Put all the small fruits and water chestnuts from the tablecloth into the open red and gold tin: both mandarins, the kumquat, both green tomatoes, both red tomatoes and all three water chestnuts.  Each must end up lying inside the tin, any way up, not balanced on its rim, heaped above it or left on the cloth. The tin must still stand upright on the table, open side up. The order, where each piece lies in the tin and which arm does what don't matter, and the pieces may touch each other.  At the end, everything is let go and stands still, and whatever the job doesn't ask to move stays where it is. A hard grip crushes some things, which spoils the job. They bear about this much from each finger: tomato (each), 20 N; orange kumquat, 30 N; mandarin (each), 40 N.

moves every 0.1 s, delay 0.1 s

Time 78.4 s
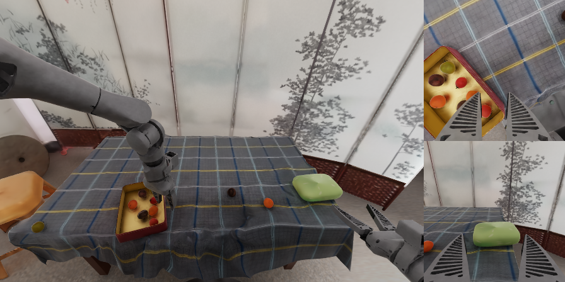C535 R629637347498526597600500502119e575597201 L469653366502599515589505455056e429506314 E500536

L655517546520506487500e567544521
L646510520515504486500e559542512
L599506501508502489500e539530505
L542505496502501495500e517514501
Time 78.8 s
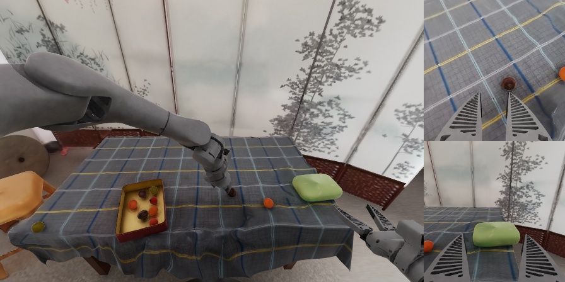C535 R630637347499526597600500501119e575597201 L523656379520591536587501451056e448518321 E500536

L510501501
L502499503
L501499501
hold
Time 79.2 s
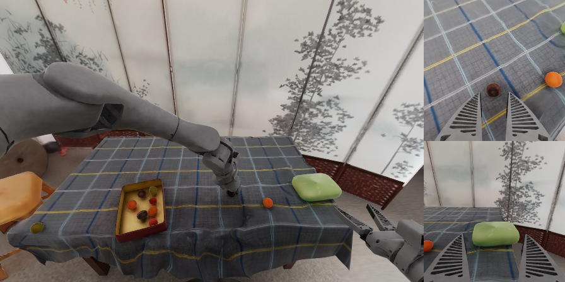C535 R629637347499526597600500502119e575597201 L525657379520591537587500451056e451521321 E500536

L501499502
hold
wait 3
L502505503
L503510505
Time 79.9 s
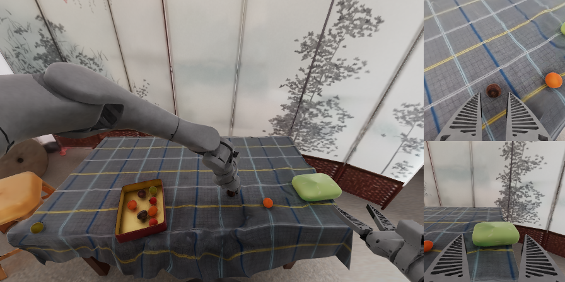C535 R629637347499526597600500502119e575597201 L525657380520591537587500451056e452521321 E500536

L503513505
L503515505
L503515504
L503514504
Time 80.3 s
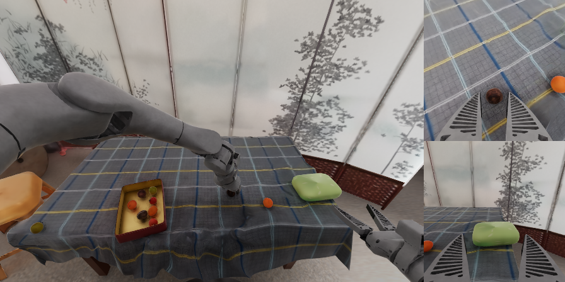C535 R629637347498526597600500502119e575597201 L527662383521591537587500451056e455525322 E500536

L502513503500500500495
L502513503500500500495
L502508501500500500495
L501503500500500500495
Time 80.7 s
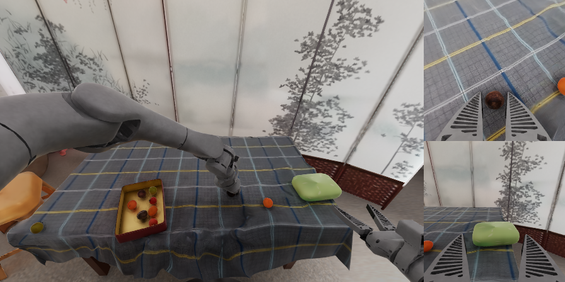C535 R629637347498526597600500502119e575597201 L528666384520591537587500452050e458528321 E500536

L500501499500500500495
L500500500500500500495
L500500500500500500495
L500500500500500500495
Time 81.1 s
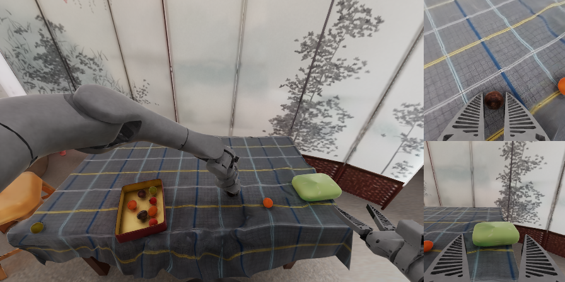C535 R629637347498526597600500502119e575597201 L528666384520591537587500451042e458529321 E500536

L500500500500500500495
L500500500500500500495
L500500500500500500495
L496487494500500500507
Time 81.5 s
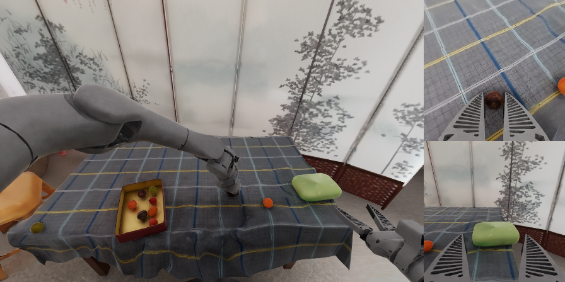C535 R629637347498526597600500502119e575597201 L528666384520591537587500451041e457527321 E500536

L493473489
L488467490
L484468492
L482470491
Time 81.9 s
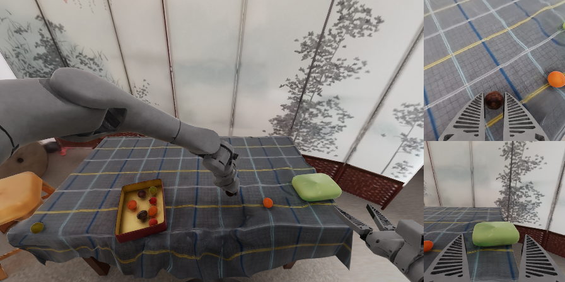C535 R629637347499526597600500502119e575597201 L523657378520591536587500451041e449520321 E500536

L482470491
L473467492
L464464493
L475477498
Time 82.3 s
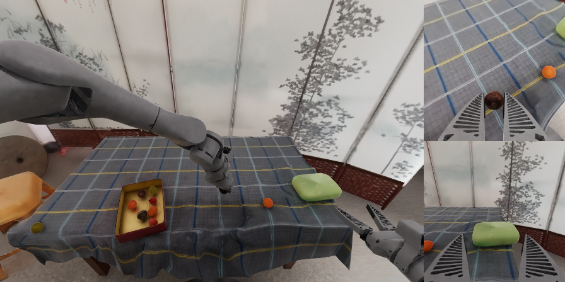C535 R629637347498526597600500502119e575597201 L513645373521591536587500451041e439512319 E500536

L491490502
L498498500
L498499499
hold
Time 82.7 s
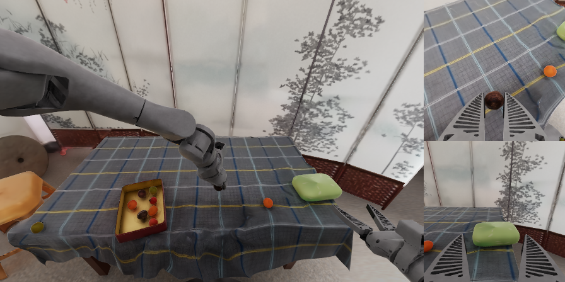C535 R629637347498526597600500502119e575597201 L511643374521591537587500451041e434508318 E500536

hold
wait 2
L490500503500501501500e496498499
L463502508501503504500e484494494
L429505512501506507500e468490488
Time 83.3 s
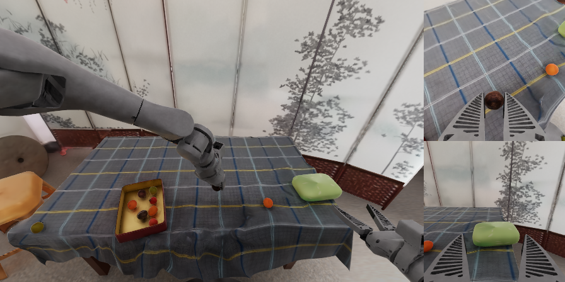C535 R629637347499526597600500502119e575597201 L504644375519591537586503449041e430507316 E500536

L399507507499507510500e455488481
L377508494496506512500e447488473
L370510476492504512500e445490467
L376510460490501511500e448494463
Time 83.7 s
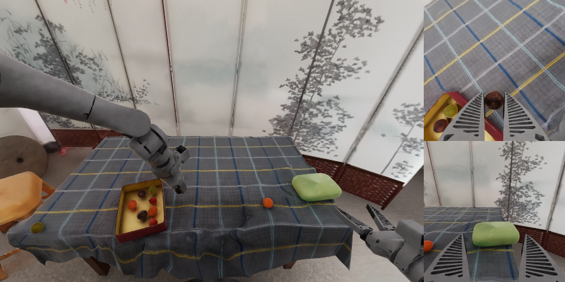C535 R629637347498526597600500502119e575597201 L456649370506596529579513440041e413504307 E500536

L394510451489499509500e455498464
L423507454490499506500e466501469
L456503470494499503500e480501480
L485500488e492500491
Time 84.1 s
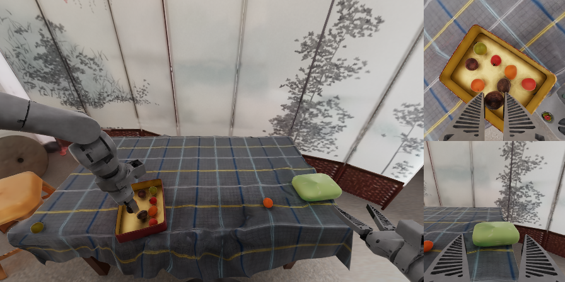C535 R629637347498526597600500502119e575597201 L422653351496599515578513438041e399503296 E500536

hold
hold
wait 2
L500506501
L500512502
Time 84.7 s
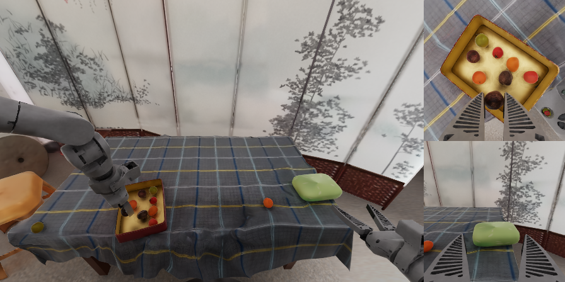C535 R629637347498526597600500502119e575597201 L422654350496599515578513438041e398504295 E500536

L501515504
L501515504
L500516504
L500516504
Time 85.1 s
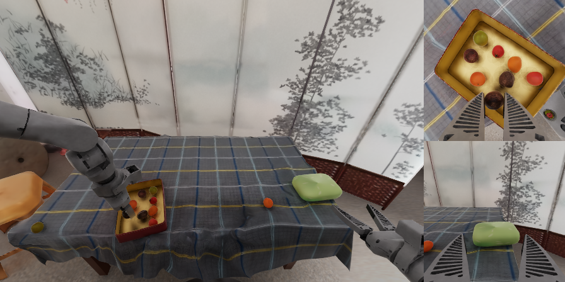C535 R629637347498526597600500502119e575597201 L422660351496599515578513438041e399507297 E500536

L501515503
L501509502
L501508502
L501509504
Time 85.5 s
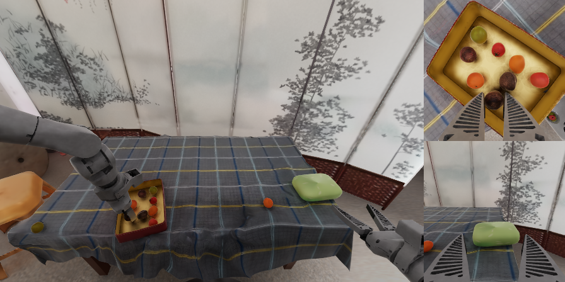C535 R629637347498526597600500502119e575597201 L421664352496599515578513438041e401509300 E500536

L501506503500500500514
L501502502500500500508
hold
hold
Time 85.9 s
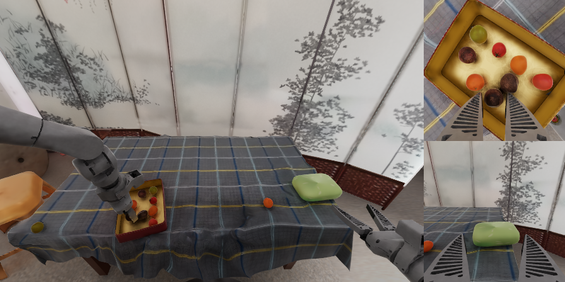C535 R629637347498526597600500502119e575597201 L421665353496599515578513438049e401510301 E500536

hold
hold
L501490499
L501480497
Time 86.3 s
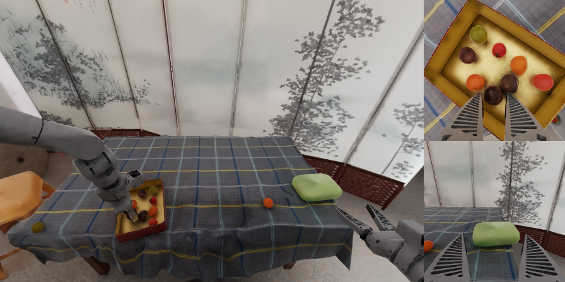C535 R629637347498526597600500502119e575597201 L422664353496599515578513438049e400509299 E500536

L493470494
L486463493
L478465496501500500505
L472470498501500500505
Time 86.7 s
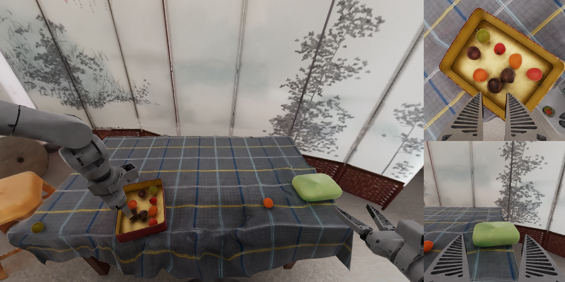C535 R629637347499526597600500502119e575597201 L417652350496599515577512438050e397503293 E500536

L482482500
L494492502
L498498500
L498500498
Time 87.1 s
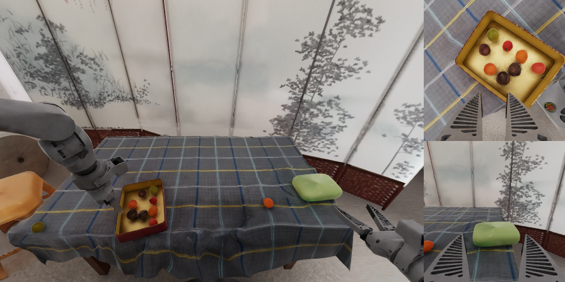C535 R629637347498526597600500502119e575597201 L413648350496599515578512438052e393501287 E500536

L498500498
L498500498
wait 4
L496501502500499499500e499501499
L485504507500496499500e498505499
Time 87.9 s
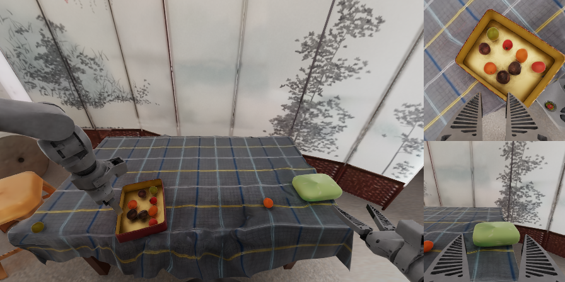C535 R629637347498526597600500502119e575597201 L412648349496599515578512438052e393502287 E500536

L469508515501491498500e496509500
L453513516500488497500e495514499
L437515514500485497500e494517499
L425516507500483498500e493519498
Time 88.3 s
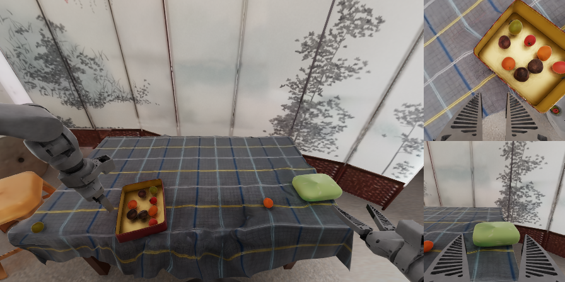C535 R629637347498526597600500502119e575597201 L394652355497599514587509451052e391506286 E500536

L415515498499483499500e493520497
L411512488499484499500e493520496
L412510477499484500500e493519495
L418506471498486501500e494517495
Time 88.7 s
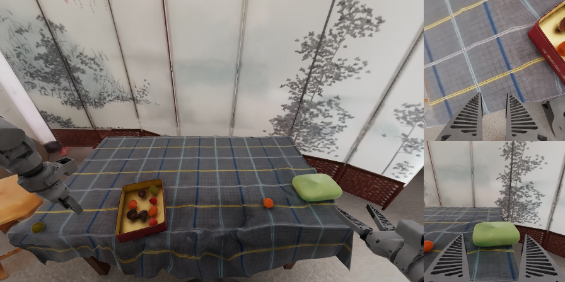C535 R629637347498526597600500502119e575597201 L359656350495599512596508472052e389513285 E500536

L430502469498488501500e495515496
L447501471498491501500e496511496
L468500482499495501500e498506497
L488501493e499502499
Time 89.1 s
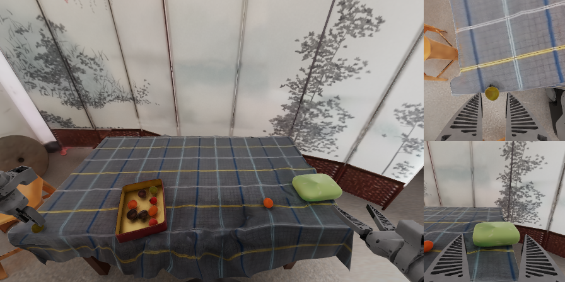C535 R629637347498526597600500502119e575597201 L337657339493599508598508485052e387517284 E500536

L497501499
L500499503
L500499504
L501499504
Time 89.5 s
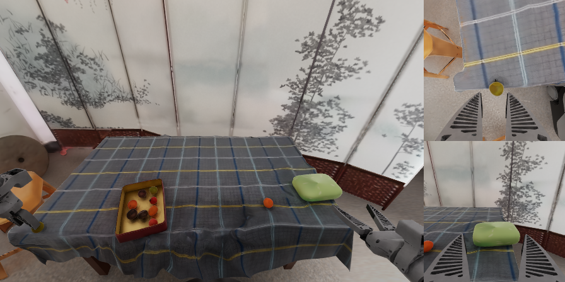C535 R629637347498526597600500502119e575597201 L336657338492599508598509485052e387518284 E500536

L501499503
L501499502
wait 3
L504502503
L508504504
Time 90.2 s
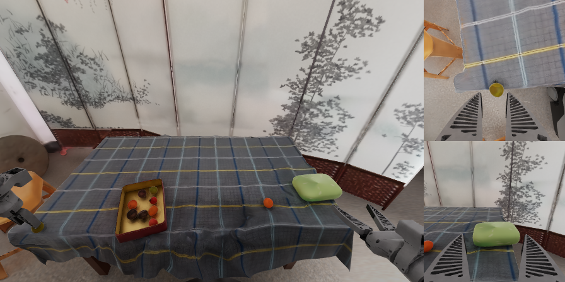C535 R629637347498526597600500502119e575597201 L337657339493599509599508485052e387518284 E500536

L505510502
L500514499
L497516499
L497516499
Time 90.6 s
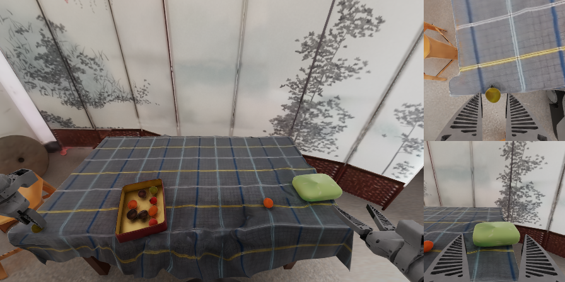C535 R629637347498526597600500502119e575597201 L338661340493599509599508485052e388520286 E500536

L497512498
L497511497500500501495
L498512499500500501495
L498508499499500500495e506506509
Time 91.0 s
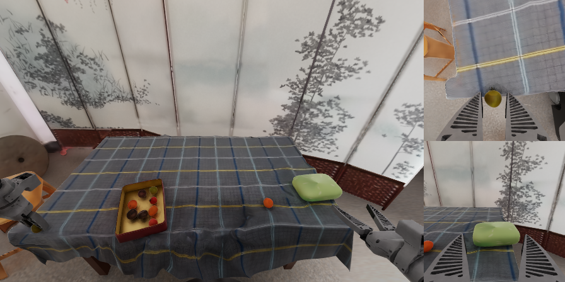C535 R629637347498526597600500502119e575597201 L338666341493599509599508485048e389524289 E500536

L498504498499500500495e505502506
L499500500500500501495
L499500499500500501495
L500500498500500500495
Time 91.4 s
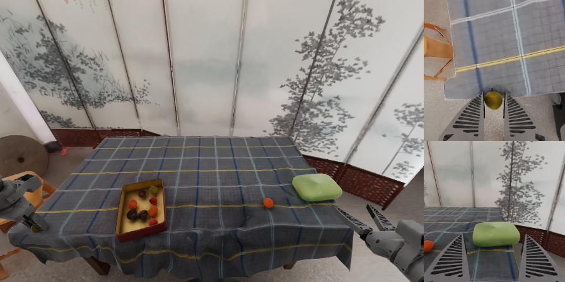C535 R629637347498526597600500502119e575597201 L338666341493599509598509485040e390525290 E500536

L499501496499499500495
L499501497500500500495
L499500499500500500495
L499500500500500500495
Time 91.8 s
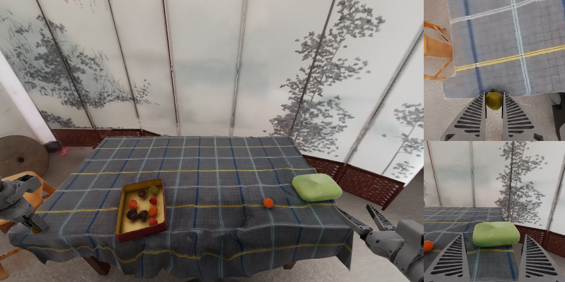C535 R629637347498526597600500502119e575597201 L338667340493599509599508485035e390525290 E500536

L499500500500500500495
L501500500500500500495
L501490500500500500508
L502480499
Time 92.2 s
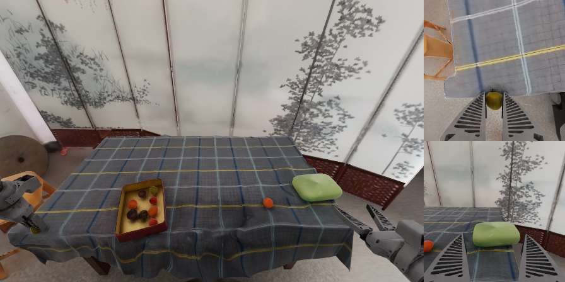C535 R629637347498526597600500502119e575597201 L338666340493599508598508485035e389523289 E500536

L508469501
L516462504
L524464509
L528469512
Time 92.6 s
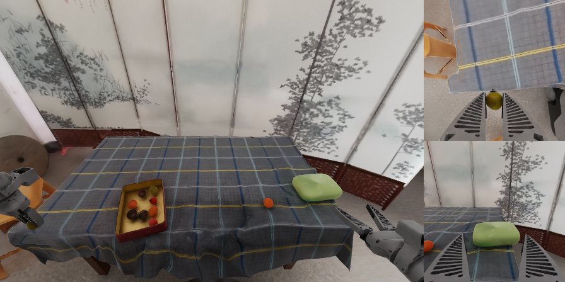C535 R629637347498526597600500502119e575597201 L344654340493599508598508485035e387515283 E500536

L517482508
L506494503
hold
hold
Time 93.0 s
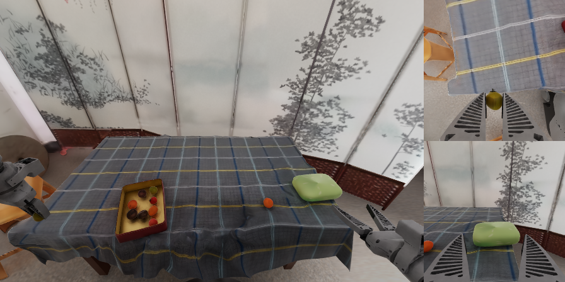C535 R629637347498526597600500502119e575597201 L348649342493599509598509485035e387510281 E500536

hold
L508499506500504501500e502498503
L530496526500515503500e508493512
L562494550501528505500e517488525
L595498559501539506500e526486535
L621504551500546506500e534487540
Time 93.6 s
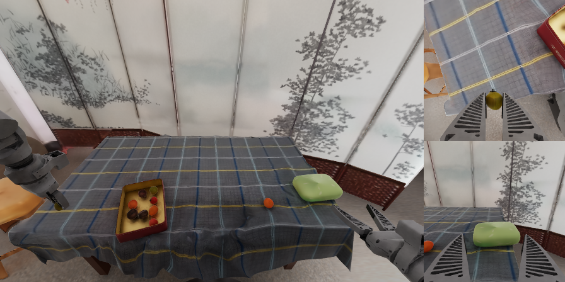C535 R629637347498526597600500502119e575597201 L370648359490599512587515453035e392507288 E500536

L636510532499548504500e538490540
L634515508498545502500e538493535
L612515492498536500500e533496527
L571511488498523499500e522498517
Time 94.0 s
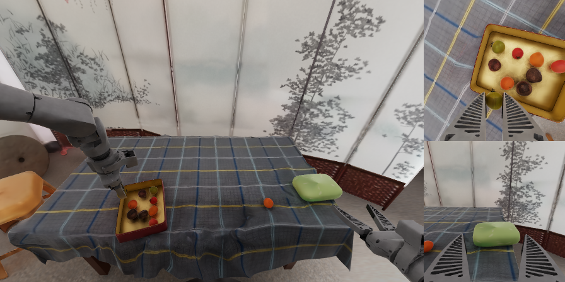C535 R629637347499526597600500502119e575597201 L421652367496599516544516412035e404504301 E500536

L529505494499510500500e510500507
L508501499
hold
hold
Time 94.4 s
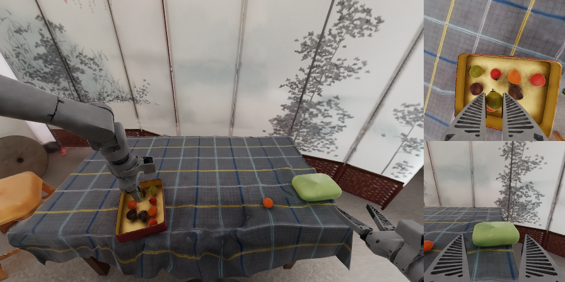C535 R629637347498526597600500502119e575597201 L429653366497599515536515408035e408504304 E500536

hold
L500507501
L500512502
L500515503
L500515503
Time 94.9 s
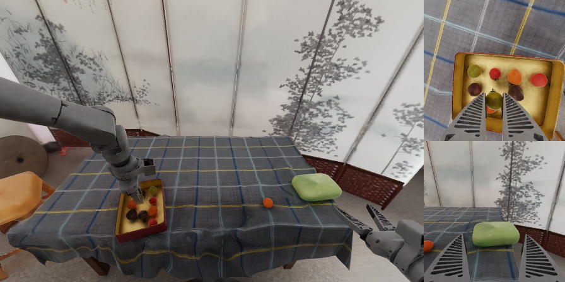C535 R629637347498526597600500502119e575597201 L428657366497599515536515408035e409506305 E500536

L500515503
L501515504
L501515504
L501509502
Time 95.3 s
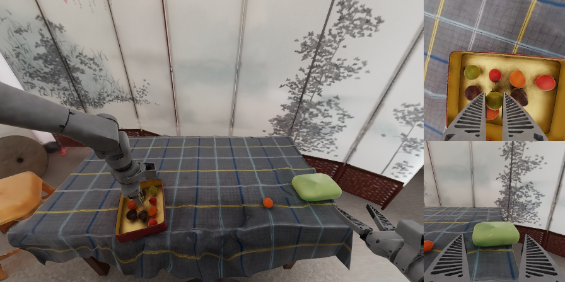C535 R629637347498526597600500502119e575597201 L428663367497599515536515408035e410510307 E500536

L501507502
L501508504
L500506503501500500514
L501502502501500500509
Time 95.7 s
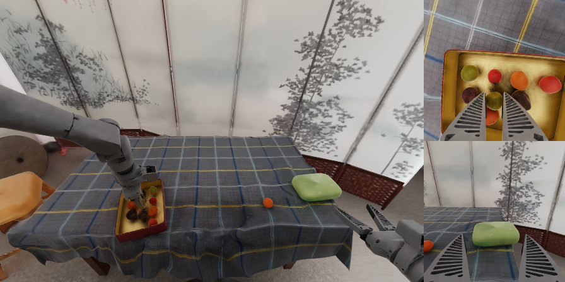C535 R629637347498526597600500502119e575597201 L428666367497599515536515408040e411512309 E500536

L501500502
L501500500
hold
hold
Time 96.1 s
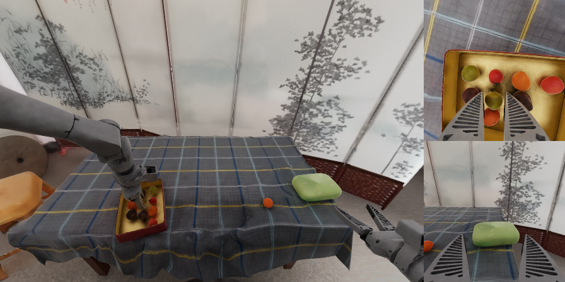C535 R629637347498526597600500502119e575597201 L428666367497599516536516408044e411511308 E500536

L501491499
L501483498
L505474497
L511469495
L518471498500500500507
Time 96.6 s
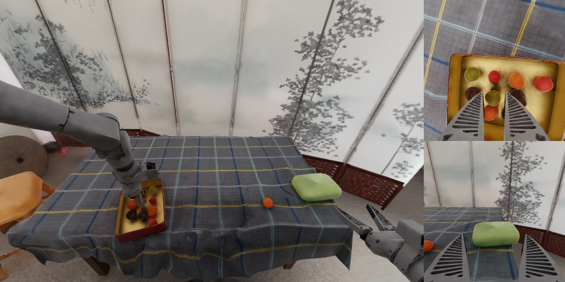C535 R629637347498526597600500502119e575597201 L431657366497599515536515408044e410507307 E500536

L522476501500500500507
L513487501
L503496500
hold
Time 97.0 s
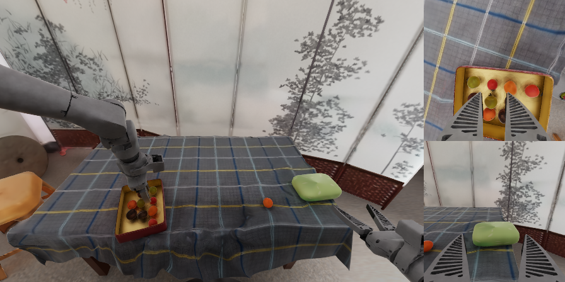C535 R629637347498526597600500502119e575597201 L437651366497599516536515408049e412503306 E500536

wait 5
L504500503501500499500e501500501
L518501512503500498500e508502506
L538502523505499496500e519505513
L559504531506498494500e530509519
